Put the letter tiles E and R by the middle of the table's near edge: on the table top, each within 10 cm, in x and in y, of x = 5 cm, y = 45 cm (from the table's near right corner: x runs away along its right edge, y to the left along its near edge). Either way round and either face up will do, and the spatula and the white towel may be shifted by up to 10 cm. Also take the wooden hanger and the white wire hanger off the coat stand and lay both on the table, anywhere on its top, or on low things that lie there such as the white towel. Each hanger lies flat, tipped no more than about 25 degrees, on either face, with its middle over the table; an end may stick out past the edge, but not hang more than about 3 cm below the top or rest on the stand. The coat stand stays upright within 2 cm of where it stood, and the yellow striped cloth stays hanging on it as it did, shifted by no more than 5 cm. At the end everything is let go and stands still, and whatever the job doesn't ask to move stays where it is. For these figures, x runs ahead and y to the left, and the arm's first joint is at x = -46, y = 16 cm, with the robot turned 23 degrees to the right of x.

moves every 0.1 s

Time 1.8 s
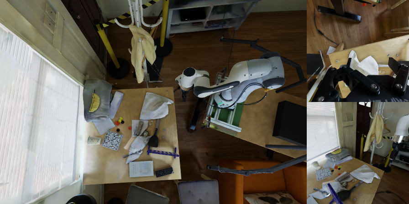C576 R563810338508598483486484402088e674711349

R490509493500493501494
R480518487501486502494
R476521485501484502495
R470525482501481502494
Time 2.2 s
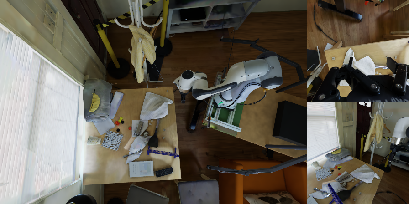C576 R560814334507598484496484401082e669711350

R466526482502479502494
R468521485502481502494
R465523483502480502493
R463524482502478502494
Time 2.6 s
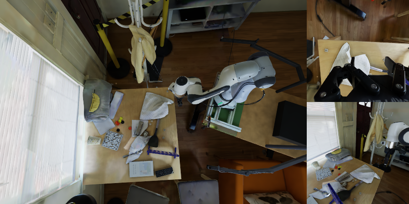C576 R552822329508599487515485402072e658712350

R466521484501481502495
R465523482501480502494
R463524482501478502494
R466521484502480502495
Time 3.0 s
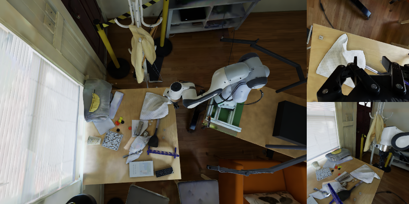C576 R544829324509599489534487407063e647714350

R464523482502480503494
R462525481501478503494
R466522483501481503495
R465523482501480502494
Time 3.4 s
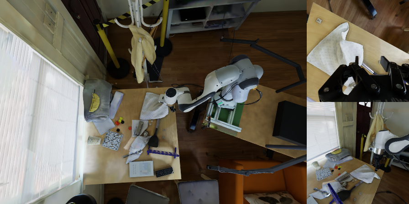C576 R537835319508599491550488414057e637717349

R463525481501478503494
R465521482501481503495
R464524481501480503494
R462525480501478503494
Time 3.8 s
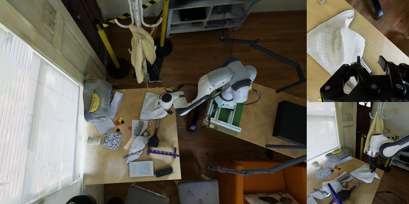C576 R529843314507600494568491427047e627723348

R465522482501481502495
R463524480501480503494
R461526479501478503494
R465523482501481503495
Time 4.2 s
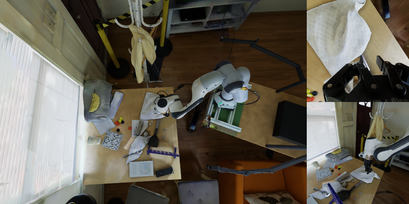C576 R521850308506600496581493442039e618730347

R464526481501480503494
R462528480501479503494
R468522484501483502495
R468525483501483503500
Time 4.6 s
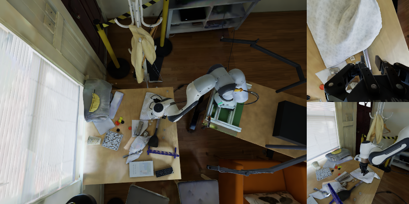C576 R514856304505600498589495456032e610737345

R468527484501482503500
R468528484501482503500
R470528485500484503500
R473526486500486502500
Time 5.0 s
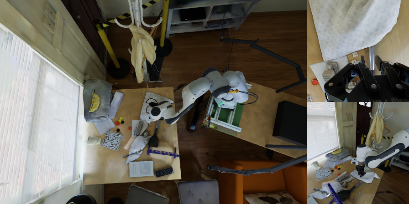C576 R508864300503600499596497471032e604745343

R477522489500488502500
R479517491500490502500
R482513492500492502500
R484510493501493502500
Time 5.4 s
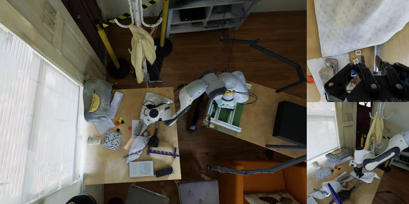C576 R504871297503600500598497480032e600751342

R486509494501494502500
R487509494501494502500
R487509495500494502500
R488509496500495502500
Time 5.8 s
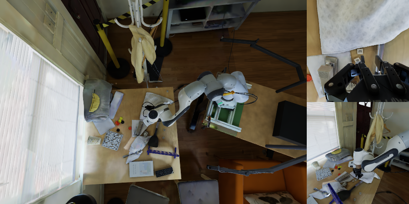C576 R502873296502600500599498485032e599754341

R489506497500496502500
R490504497501497502500
R491502497501497501500
R492500497
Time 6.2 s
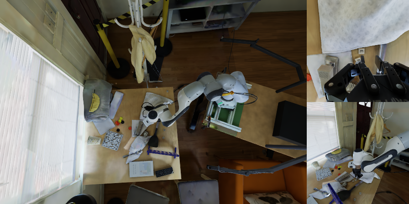C576 R501874296501600500599499486032e598756340

R493500498
R494500500
R496501500
R498501500
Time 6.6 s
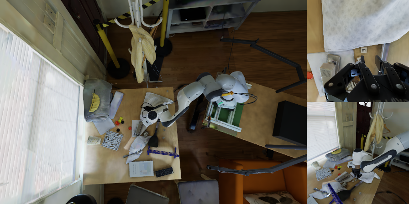C576 R499874295500600500599500487032e597757340

hold
hold
hold
R501499501
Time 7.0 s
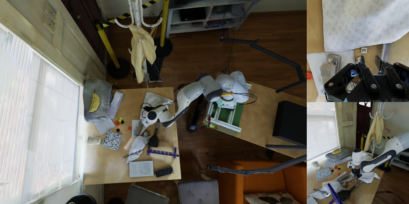C576 R499875295501600501599499488032e597757340

hold
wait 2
R500505500
R498511500
R497516500
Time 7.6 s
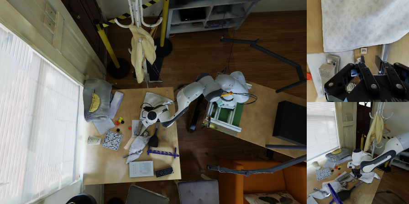C576 R499876295501600501599499488032e597758340

R495518500
R493518500
R492517499
R491515499
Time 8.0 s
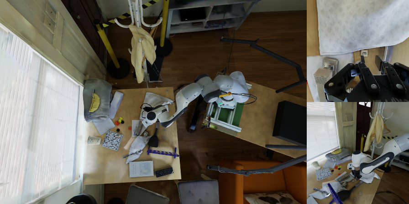C576 R499881295503600501599498488032e595762340

R491514499
R492512499
R492511499
R493510499
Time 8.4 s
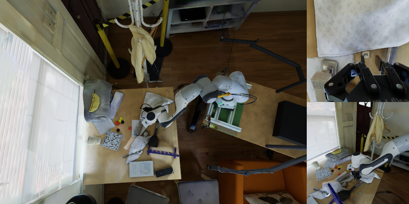C576 R499884295503600501599497488032e594764339

R493510499500500503500
R493510499500500503500
R493509499499500503500
R493509500499500503500
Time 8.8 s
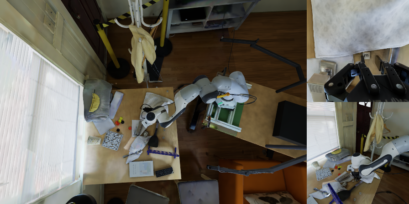C576 R499886295503600501599497488032e594766339

R493508500500500503500
R493508500500500503500
R493507500500500503500
R493507500500500503500
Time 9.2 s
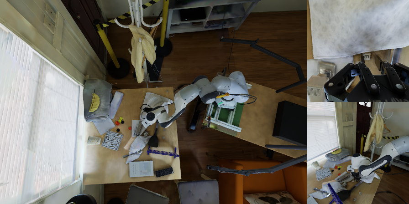C576 R499888295504600500599496488032e593767339

R493506500500500504500
R493506501500500504500
R493506501500500503500
R494505501500500503500
